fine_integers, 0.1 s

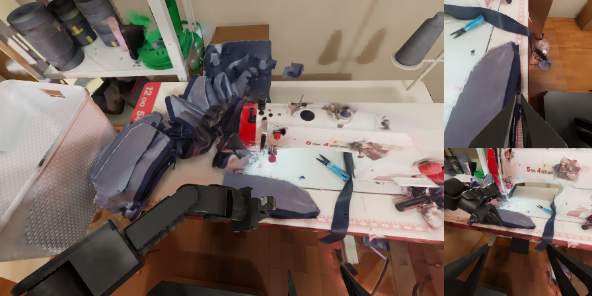R 326 -306 110, 91 18 -39, 19 -98 0, 99. L 447 -210 22, 4 -71 -70, -100 -6 0, 8. Camera 341 -175 592, 46 16 -87, 12 -99 -12
32619,-30601,10994,-25193,-2486,-16793,9896,44656,-21044,2159,18130,-17043,7645,840

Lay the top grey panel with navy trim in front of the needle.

32627,-30608,10994,-25190,-2481,-16803,9896,44669,-21051,2172,18135,-17045,7646,4230
